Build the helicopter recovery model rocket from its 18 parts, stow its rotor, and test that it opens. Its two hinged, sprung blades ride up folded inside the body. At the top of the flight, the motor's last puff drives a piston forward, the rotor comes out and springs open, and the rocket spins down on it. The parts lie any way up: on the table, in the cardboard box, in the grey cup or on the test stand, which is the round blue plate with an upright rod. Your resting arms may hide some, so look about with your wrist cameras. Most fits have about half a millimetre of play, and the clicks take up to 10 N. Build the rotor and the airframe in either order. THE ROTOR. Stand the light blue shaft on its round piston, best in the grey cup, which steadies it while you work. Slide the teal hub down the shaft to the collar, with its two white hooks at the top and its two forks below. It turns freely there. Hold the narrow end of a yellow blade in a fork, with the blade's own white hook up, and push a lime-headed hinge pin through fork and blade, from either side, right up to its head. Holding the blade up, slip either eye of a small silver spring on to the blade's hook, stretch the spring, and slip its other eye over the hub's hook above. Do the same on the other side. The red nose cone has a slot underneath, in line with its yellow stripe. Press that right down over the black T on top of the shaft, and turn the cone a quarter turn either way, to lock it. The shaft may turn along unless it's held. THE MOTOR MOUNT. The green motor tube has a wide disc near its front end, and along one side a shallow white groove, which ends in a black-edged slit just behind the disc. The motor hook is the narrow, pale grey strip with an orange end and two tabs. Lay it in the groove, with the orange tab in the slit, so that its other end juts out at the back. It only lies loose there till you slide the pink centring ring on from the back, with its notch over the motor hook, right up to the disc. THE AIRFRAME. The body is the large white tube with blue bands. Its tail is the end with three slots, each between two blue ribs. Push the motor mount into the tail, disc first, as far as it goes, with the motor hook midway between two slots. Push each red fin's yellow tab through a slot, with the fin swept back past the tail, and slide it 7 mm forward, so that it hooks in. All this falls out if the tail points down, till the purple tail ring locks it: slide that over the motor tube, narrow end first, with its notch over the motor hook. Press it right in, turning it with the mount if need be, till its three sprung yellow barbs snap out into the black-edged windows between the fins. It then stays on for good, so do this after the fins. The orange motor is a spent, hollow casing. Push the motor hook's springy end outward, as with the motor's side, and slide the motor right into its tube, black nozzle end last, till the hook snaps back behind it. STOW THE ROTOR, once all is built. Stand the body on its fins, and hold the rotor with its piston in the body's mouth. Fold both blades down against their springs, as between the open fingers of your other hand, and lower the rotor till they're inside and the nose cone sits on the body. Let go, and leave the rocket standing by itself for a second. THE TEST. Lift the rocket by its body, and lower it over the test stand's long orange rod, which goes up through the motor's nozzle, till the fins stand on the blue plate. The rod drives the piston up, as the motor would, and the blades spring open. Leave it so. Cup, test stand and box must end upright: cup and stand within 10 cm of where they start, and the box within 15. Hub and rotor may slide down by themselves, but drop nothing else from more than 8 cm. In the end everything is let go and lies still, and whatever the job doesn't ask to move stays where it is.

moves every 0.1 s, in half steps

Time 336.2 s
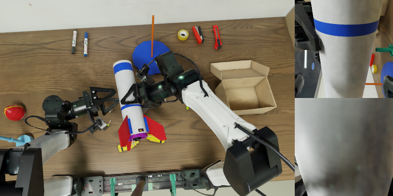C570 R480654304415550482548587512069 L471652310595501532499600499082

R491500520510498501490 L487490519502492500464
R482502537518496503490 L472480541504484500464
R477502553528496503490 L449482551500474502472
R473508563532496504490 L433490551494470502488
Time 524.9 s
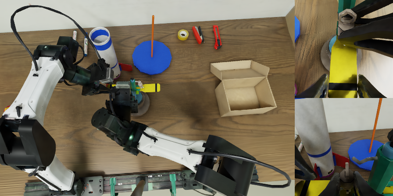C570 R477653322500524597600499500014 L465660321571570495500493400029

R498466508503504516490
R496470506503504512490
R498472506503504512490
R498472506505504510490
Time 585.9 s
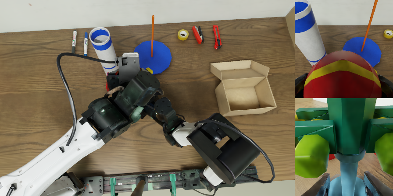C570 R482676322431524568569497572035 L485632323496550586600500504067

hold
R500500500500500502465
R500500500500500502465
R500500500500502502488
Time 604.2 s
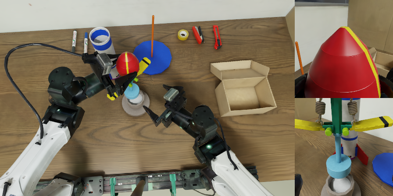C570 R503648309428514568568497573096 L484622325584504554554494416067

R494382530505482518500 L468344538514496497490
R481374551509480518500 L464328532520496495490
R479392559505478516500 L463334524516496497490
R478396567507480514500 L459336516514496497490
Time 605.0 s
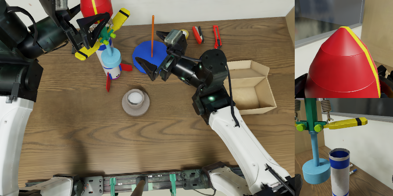C570 R495610334419497558558495581096 L470579338578502562562496422067

R424444532496494504500 L465420552512498499490
R432450529 L468434546510498499490
R457468520 L479446527510500499490
R463484520494502502500 L473444525512498501490
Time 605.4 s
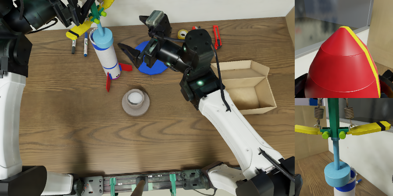C570 R485602339417496555556495583096 L465574348576502565565495424067

R463498520494502502500 L470444529512498501490
R457504522492502500500 L464444534514496501490
R465506516492502500500 L473458525512498499490
R482500507 L481470519512500499490
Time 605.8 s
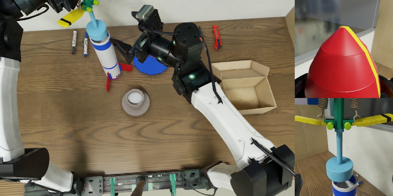C570 R480602342417497556556496583096 L460571355574502567567496426067

R490498501 L487474515514500501490
R494500498 L487474513514500501490
R492502498 L489472509516502501490
R492504496 L492474502514502501490
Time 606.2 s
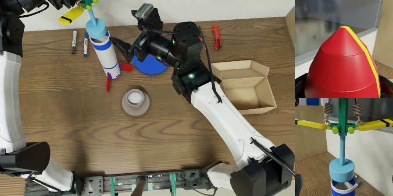C570 R480602342418497556557496582096 L459573358574502568568495426067

R494504496 L496476494514502501490
R496502496 L499480490512502501490
L499488490510502501490
R500500496 L499496490506502498490
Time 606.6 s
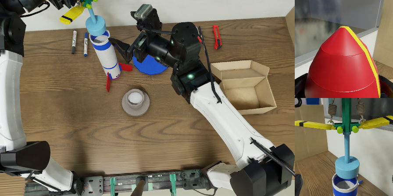C570 R479602342418498557557498582096 L459574360574502568568496426067

L499488486508502498490
L499474480510502499490
L499464474512502501490
L499460474514502501490
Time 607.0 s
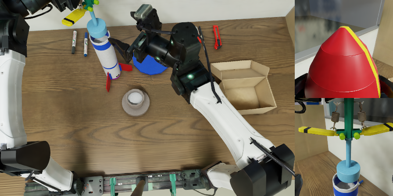C570 R479602342417498556556498583096 L459577361574503568568494427067

L501460474514502501490
L499460474514502499490
L499464474512502499490
L499474478506502500490
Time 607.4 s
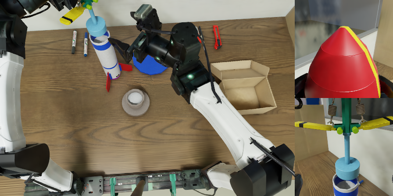C570 R479602342417498556556498583096 L459573358574500567567499426067

L499486488
hold
L500500504
L500500504
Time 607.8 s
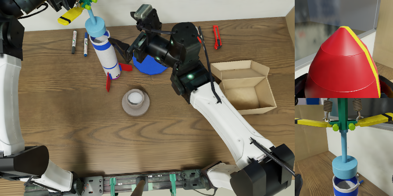C570 R479602342417498556556498583096 L459572357575499567567499425067

L500500504
L500498504
L500498504
L500500506
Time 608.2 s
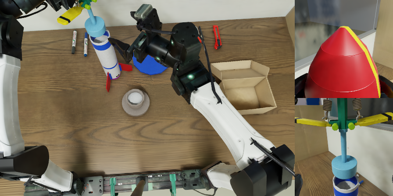C570 R479602342417498556556498583096 L459571356575499567567500425067

L500504508
R500504500 L500508508
R500506502 L500510508
R500504502 L499510510
R500504500 L500510508
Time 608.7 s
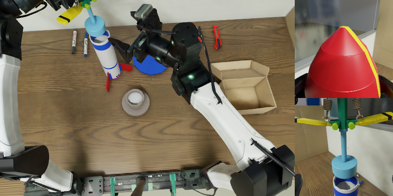C570 R479602342417498556556498583096 L459571357575499567567500425067

R500504500 L500508508
R500504500 L500504502
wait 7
L504502500
L508506502500498498490
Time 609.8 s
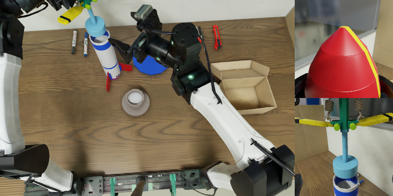C570 R479602342417498556556498583097 L459571357575499567567499425067

L508512500
L504520500
L502516494
L505504486
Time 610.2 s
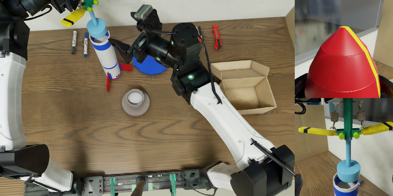C570 R479602342417498556556498583097 L458577360574501567567496426067

L505496480
L507492478
L505490476
L503492480
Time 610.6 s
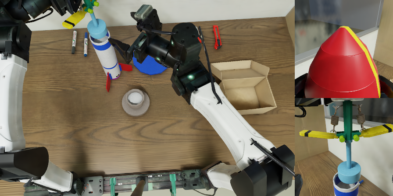C570 R479602342417498556556498583097 L458578360574500568568497426067

L503492480
L505490484
L505490484
L503490484
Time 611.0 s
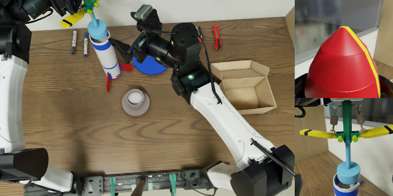C570 R479602342417498556556498583097 L458578359574500568568497426067

L505490484
L505490486
L503492490
L502494494
